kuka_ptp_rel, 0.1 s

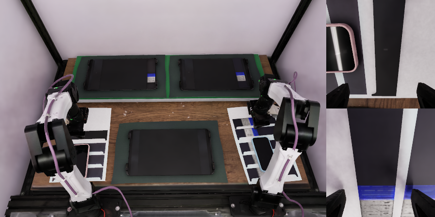R joints -11 116 80 -55 -1 75, 361 -370 20, 0 1 -100, -100 -8 0, 71. L joints 13 101 73 -63 1 -78, 303 376 76, -1 0 -100, 100 2 -1, 71. Camera -161 38 953, 54 0 -84, -2 -100 -1

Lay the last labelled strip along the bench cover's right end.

R: PTP_REL {A1 -0.01, A2 0.02, A3 -0.14, A4 0.07, A5 0.00, A6 -0.02}
R: GRIP(71.8)
L: GRIP(70.9)
